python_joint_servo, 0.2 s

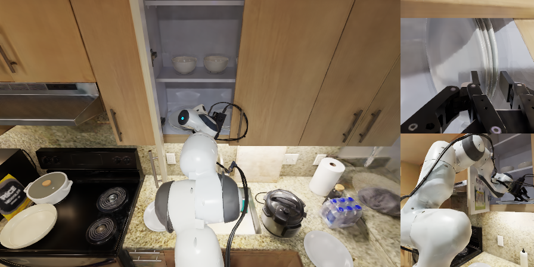R joints 30 16 -25 -94 -52 147 -14, 797 42 690, 73 -42 -53, -46 27 -85, 31. Camera -124 4 1273, 81 13 -57, 16 -99 0
arm.servo_j([0.518, 0.284, -0.431, -1.642, -0.903, 2.572, -0.247])
arm.gripper.move(0.031)

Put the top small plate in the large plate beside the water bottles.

arm.servo_j([0.491, 0.329, -0.425, -1.558, -0.860, 2.573, -0.310])
